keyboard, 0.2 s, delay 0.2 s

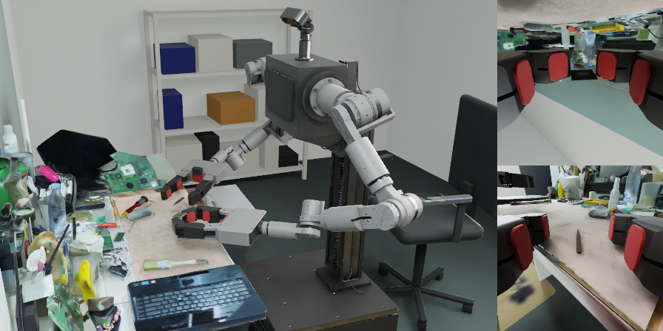R -284 825 1892, -41 14 -90, -91 1 42, 106. L -236 755 1545, -95 6 32, -32 -6 -95, 6. Base. Camera 850, 0 34 94, 100 0 0

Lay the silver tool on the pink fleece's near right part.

R> d4 r18 w3 L> x6
